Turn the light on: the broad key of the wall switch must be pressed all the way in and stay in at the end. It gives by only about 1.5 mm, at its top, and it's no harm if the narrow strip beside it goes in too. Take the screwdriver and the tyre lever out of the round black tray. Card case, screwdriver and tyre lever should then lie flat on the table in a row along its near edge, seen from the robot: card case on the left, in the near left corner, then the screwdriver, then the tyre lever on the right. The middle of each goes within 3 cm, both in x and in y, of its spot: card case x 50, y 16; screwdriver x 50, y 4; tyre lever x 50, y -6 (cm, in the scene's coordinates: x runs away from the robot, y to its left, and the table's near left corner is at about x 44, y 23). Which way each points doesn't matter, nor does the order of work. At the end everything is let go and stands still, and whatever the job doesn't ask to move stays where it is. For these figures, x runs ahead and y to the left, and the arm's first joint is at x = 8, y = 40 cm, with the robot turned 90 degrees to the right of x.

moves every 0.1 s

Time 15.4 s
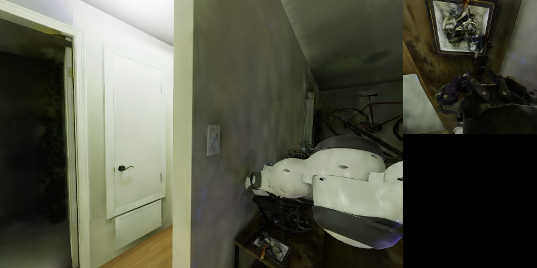C503 R598634439505599514429494570057e577528320

R495489509503501502500
R494489509503501502500
R495491507
R497495504
hold
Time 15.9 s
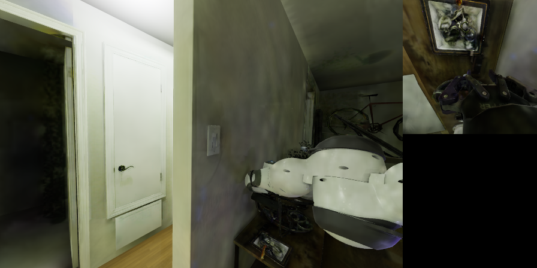C503 R596631441503599516429491570057e577528320

hold
R502502499
hold
hold
hold
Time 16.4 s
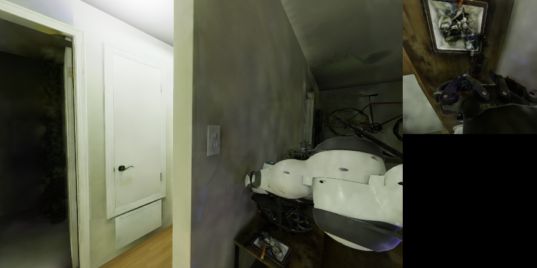C503 R596632441504599516429491570057e577529320

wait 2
R499510503499502500500
R499520505499504499500
R499529507498505499500
R499535509498505499500
R500529508498504500500
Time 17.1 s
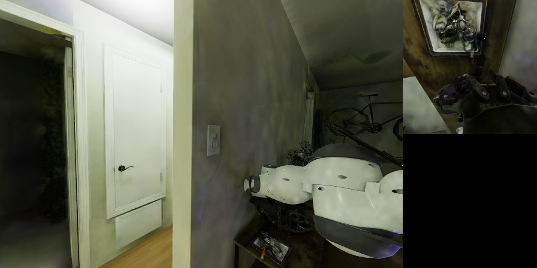C503 R596638442506599515433493574057e578533321

R500525508e514506517
R499521508e514501517
R498513508
R498510509
R498509509
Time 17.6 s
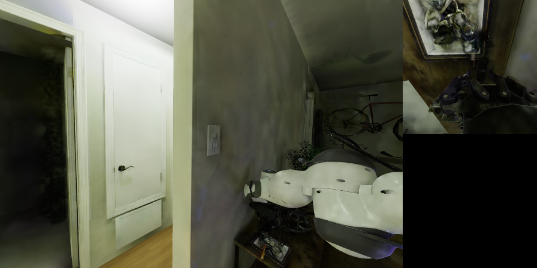C503 R597645442505599513435494575057e581536324

R498510508
R499508508e510494511
R500509508e510494512
R500509508
R498508508
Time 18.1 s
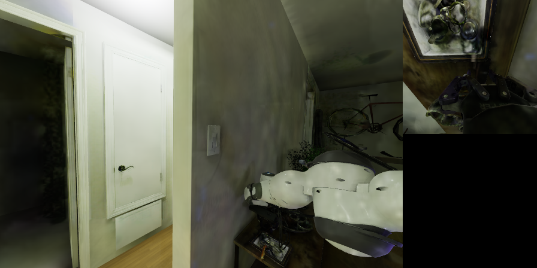C503 R597649443506599513435494575057e583537326

R497506508
R497503507502499500460
R497501507502499500460
R498500506502499500460e506492507
R498500506501499500460e506492507
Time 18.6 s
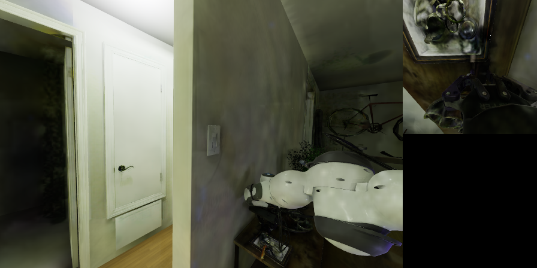C503 R597650443506599513434494575040e584538327

R498500505501499500461
R498501505501499501461
R498501505501500501461
R499500504
R499500502
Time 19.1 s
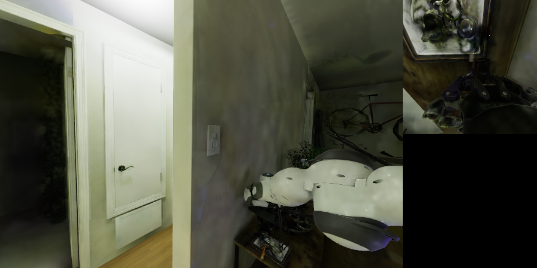C503 R597650444506599514434494575040e585536328

R499500501
R499500501
hold
hold
hold
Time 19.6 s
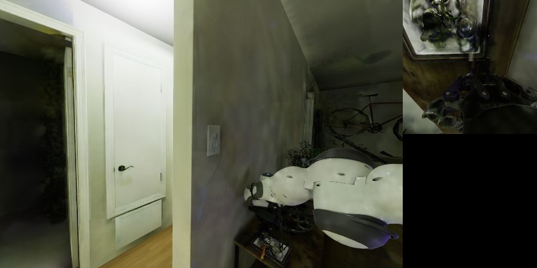C503 R597650445506599514434493575040e585536329

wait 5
R501498504
R503496508
R503495508496499504490
R504493506492500507490
R504490503487499511490
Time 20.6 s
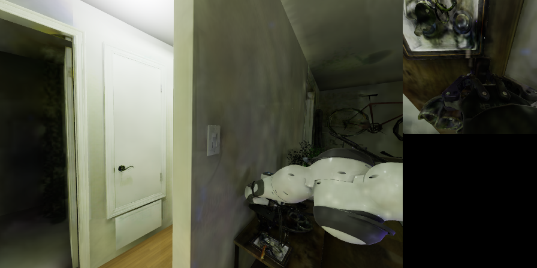C503 R597650447502599512435492575040e589536332

R503486500483499514490
R500482496485498513490
R495478492488498510490e521481516
R492475484492497506490e504475502
R488474476494497503490
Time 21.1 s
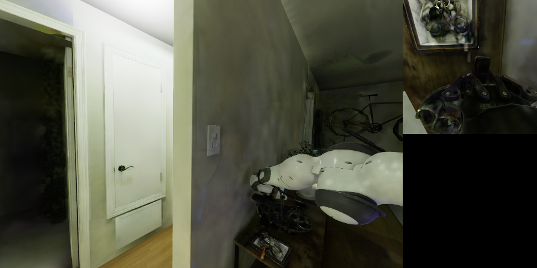C503 R599645449490599502437492577040e598532339

R495471464495497502490
R506469452495498501490
R514475441496498499490
R519479434498498497490
R519485439500498496490
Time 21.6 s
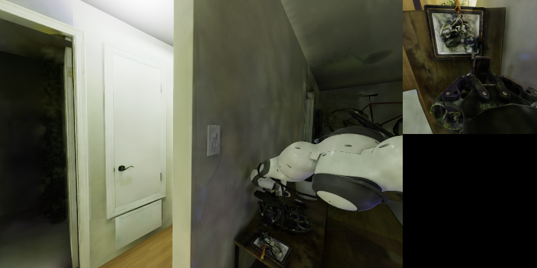C503 R598636439489599500435493575040e591520332

R519490438502498495490
R519492438503498495490
R521493436505498496490
R521492436505499496490
R522490435506499496490
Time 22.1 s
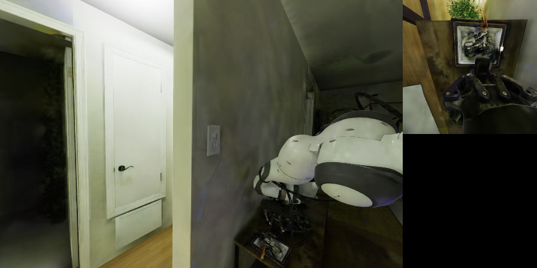C503 R601637421496600504432495573040e582511320

R523489436506499496490
R523488437506499496490
R523488437505499497490
R523489438505499497490
R522493442505499497490
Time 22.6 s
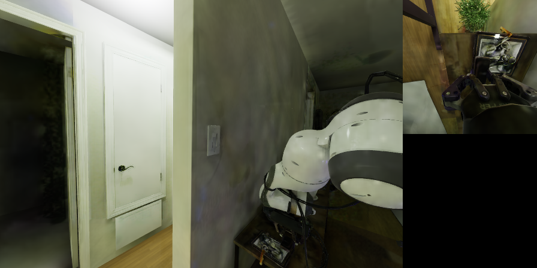C503 R605637403502599510429494571040e575504308

R521497445506499497490
R518506454505499498490
R515512464503500499490
R514512475
R513511485
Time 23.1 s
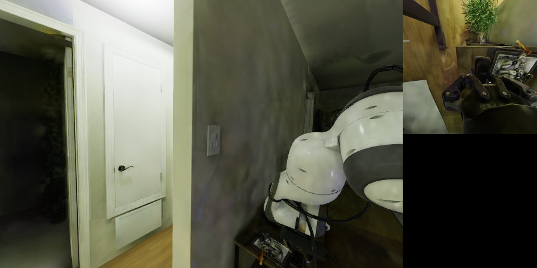C503 R606643389504599513428494569040e573502301

R513509492
R515509496
R516508498503501499490
R516507500503501498490
R515507502503501498490
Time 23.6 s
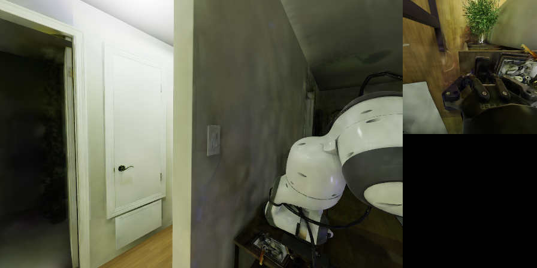C503 R606647386503599512428494570040e572504302

R514507504503501498490
R513508505503500499490
R514505506503500499490
R514503507503501499490
R514500507503501499490
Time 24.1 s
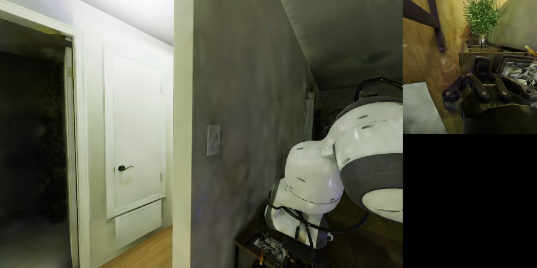C503 R606650385503599512428494569040e572506302

R514499506503501498490
R514499506503501498490
R514499506503501498490
R513499505
R511498504
R508498503
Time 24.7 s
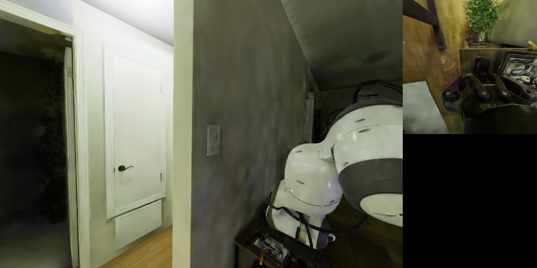C503 R609650387504599514429493570040e572507303

R505498501
hold
R497498499
R496498498
R496499498
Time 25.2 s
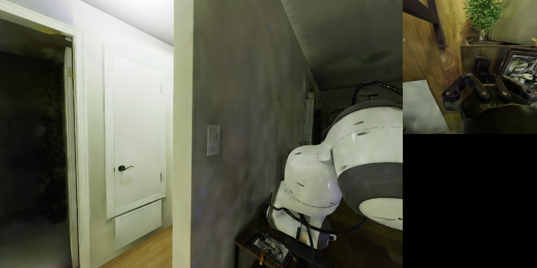C503 R610650387505599515429493570040e571508303

R497499498
R498499498
hold
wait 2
R500500498
R500500498499500501517
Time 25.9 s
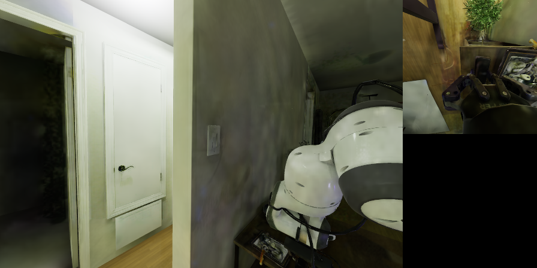C503 R610650387505599515428493569040e571508302

R500500498499500501517
R500500498499500501517
R500500498499500501511
hold
hold
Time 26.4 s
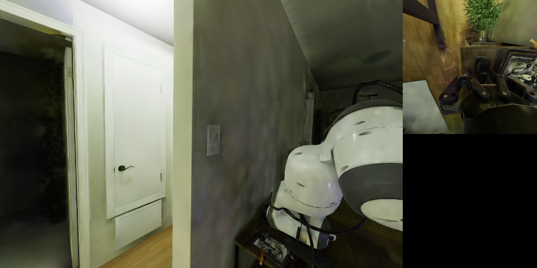C503 R610650387505599515429493570057e571507302

hold
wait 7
R499486498
R498472496
R502456499
R505445500
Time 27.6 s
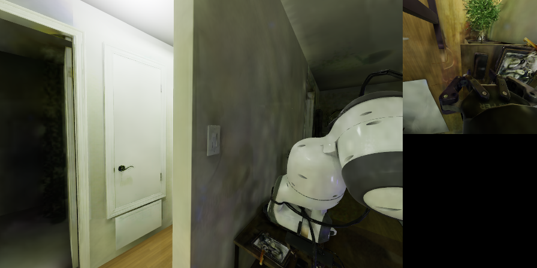C503 R611643388504599515428493569057e572503301

R512455509499502500492
R519470517499503501492
R525484525498504500495
R530494531498504499494
R531498538498504499494
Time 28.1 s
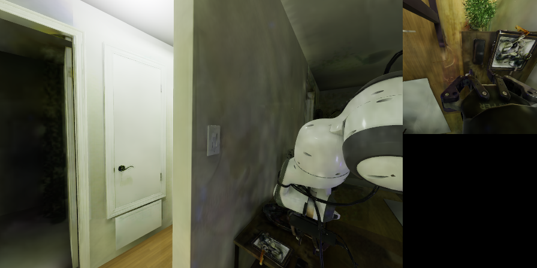C503 R619632394502599514430491571045e577496304

R530500543499503499495
R523502537
R523504538499501497494
R524506539499500496494
R527506542499500496494
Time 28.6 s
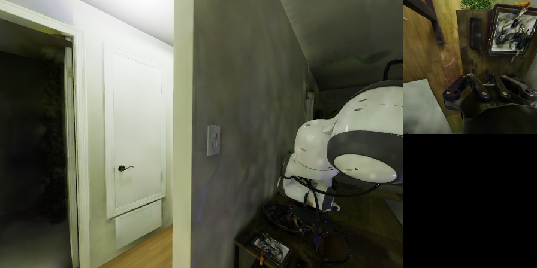C503 R627630405500599514434490574036e582497313

R523507536498500496500
R525507537498501496494
R526507539498501496494
R529507543498502496500
R523508535498502496500
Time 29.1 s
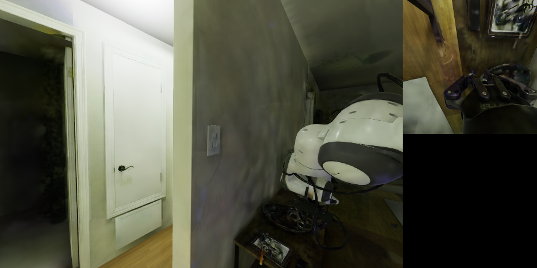C503 R639629418500599514435489575030e588503323

R524508536498502496494
R524509537498502496494
R527508541497502496500
R521509535497502496500
R522510535497502496494
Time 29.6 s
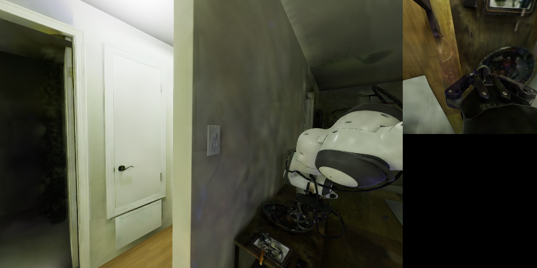C503 R648628429499599514437489577023e595507332

R521511534497502496494
R519511532497502496500
R517512530497502496500
R513512524497502496500
R509513520496501496500
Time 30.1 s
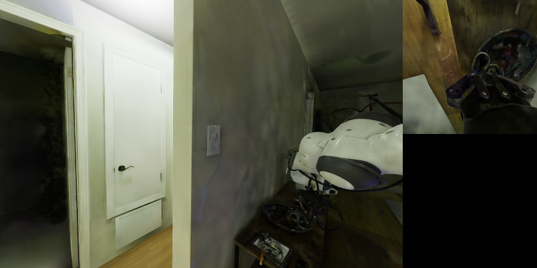C503 R656627437499599514438488578018e601511337

R506513517496501496500
R504513515496501495500
R504513514497501495500
R504513512497501496500
R503513511497501496500
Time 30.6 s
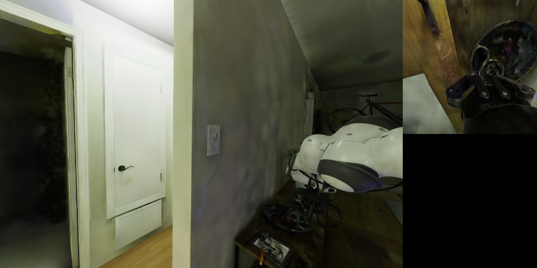C503 R659627442499599514439489578018e604514340

R504513511497501496500
R502512509496501496500
R500513507496501496500
R498513505496501496500
R497513504497501496500
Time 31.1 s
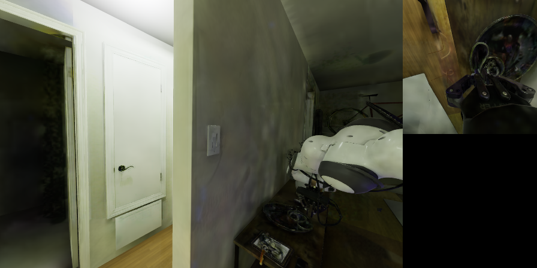C503 R661627444499599513439489579018e606516341

R497513503497500496500
R497513502497500496500
R497512502497500496500
R499509502498501497500
R500505501
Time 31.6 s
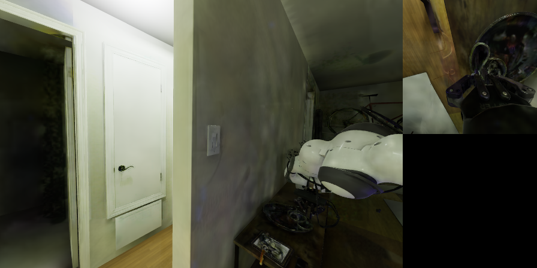C503 R660631445502599511439493579018e606519342

hold
R500497500
R499496499
R498497499
R498498498
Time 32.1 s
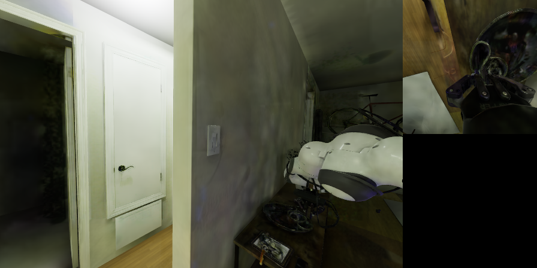C503 R660631445503599510439494579018e605520342

R497499498
R498499498
R498499498
R499499498
R499499498
R493504494498497502494
R487510491495495504494
R483515489494492504500
R482518490493490504500
R486514496495492503500
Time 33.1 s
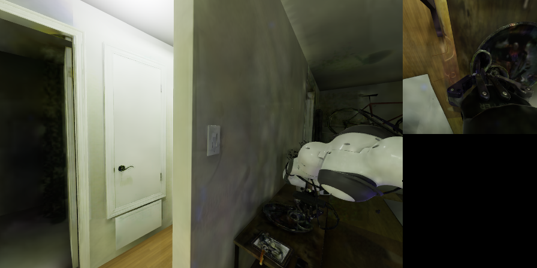C503 R656634441500600505436496577011e605521342

R491513500497494503500
R495514503499495502500
R499517504500496501500
R500518505500496501500
R502518507501497500500
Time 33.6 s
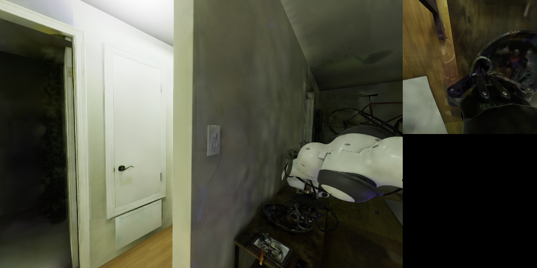C503 R653637439497600501434497575011e605521342

R503518508501497500500
R503518509501497500500
R503519510502497500500
R504517510502497499500
R504514510502497499500
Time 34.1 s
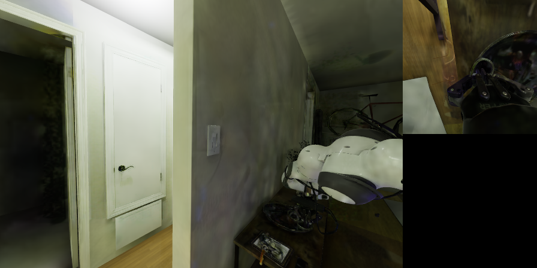C503 R652640439497600500434498575011e606523343

R504511511503497499500
R504510511503498500500
R504509511503498500500
R504509511503498500500
R504509510503498500500
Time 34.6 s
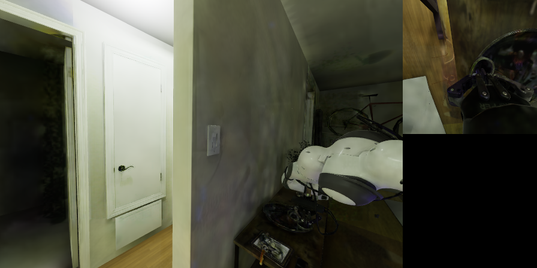C503 R653642440497600501433497574011e607524343

R502507508
R501504505
R499501503
hold
R499498500
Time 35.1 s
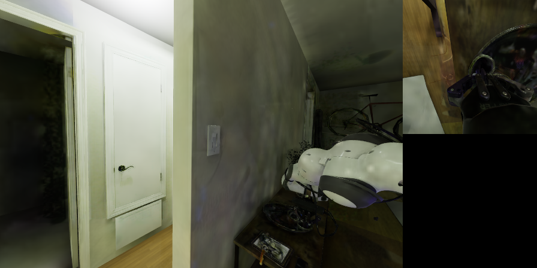C503 R654643442497600503432496573011e608526344

R500498499
R500499498
R500499498
R500499498
R500499498
R500499498
R500499498
R500501498
R500503498
R500505498
R500507498
R500508498
R501510498
R501510499
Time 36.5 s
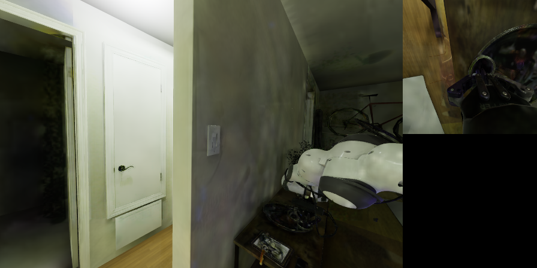C503 R653644442497600503432496574011e608526344

R501511499
R502510499
R502510498
R502509498
R502509498
R502509498
R502509498
R503509498
R503509498
R503509498
R503509498
R503508498
R503508498
R503508498
R504505498
R505502498
R506500498500500500500
R506499498
R507500498
R507502498
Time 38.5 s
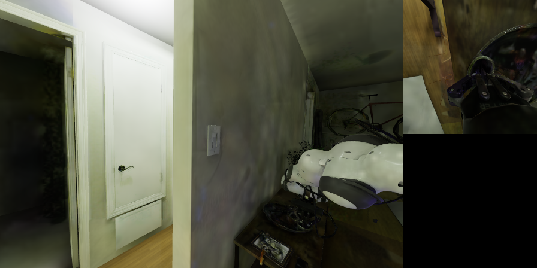C503 R653645442496600504432495573011e608527344

R507504498
R507506497
R507506497
R507506497
R506506497
R506506497
R506505497
R506505497
R506506497
R506506497
R506506497
R506505497
R506505497
R506505497
R506505497
R506502497
R506499498
R506496498
R506493498
R506493498
R506493498
R506493498
R506493498
R506493498
R506493498
R506493498
R506493498
R506493498
R506493498
R506493498
R506493498
R504494497
R500495497
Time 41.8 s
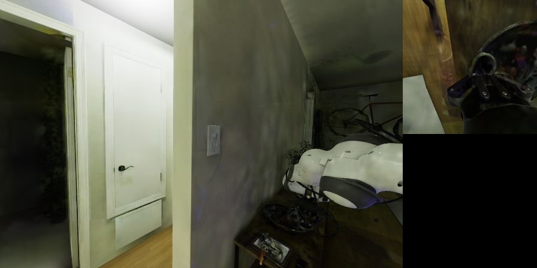C503 R655644442497600504433495574011e609526344

R497496497
R496497497
R495498498
R495498498
R495498498
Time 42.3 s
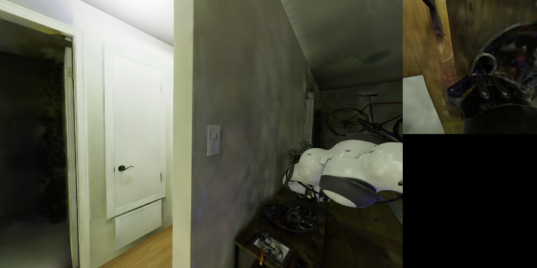C503 R655644441497600504433495574011e608526344

R496498499
R498499500
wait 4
R500501501
R501503501
R501504502
R501506502
R500506503
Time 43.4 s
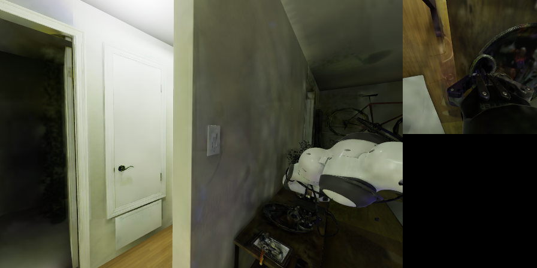C503 R655643441497600504432495574011e608525344

R500506503
R499505503
R499505503
R499505503
R499505503
R499505503
R500505503
R501504503
R501504502
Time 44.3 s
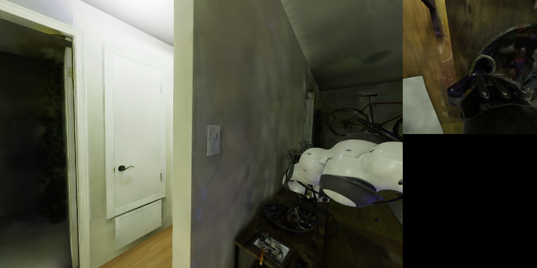C503 R654644441496600504432494574011e608526344

R502503502
R502502501
R502502500
R502501500
R502501499
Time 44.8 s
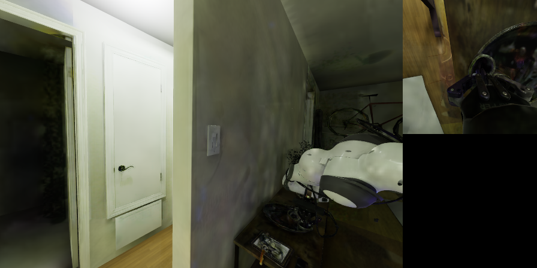C503 R654644442496600504432495573011e609526344

R502501499
R502501499
R502501499
R502501499
R502501499
R502501499
R503502499
R503504499
R504506499
R504508498
R504508499
R504508499
R504508499
R504508499
R504508499
R504508499
R504508499
R504508499
R504508499
R504508499
R504508499
R504508499
R504508499
R503505498
R502503498
R501500498
R500498498500499500500
R500498498
R500498498
R500498498
R500498498
R500498498
R500498498
R500498498
R500498498
R500498498
R499498498
R499499499
R498499499
R498499499
R498499499
R498499499503500505500
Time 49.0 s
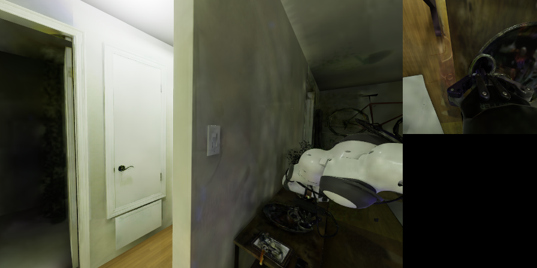C503 R655644442497600504432495573011e609526344

R498498498506500509500
R498497498509500513500
R498497497511501515500
R497498498510501514500
R497499498508501511500
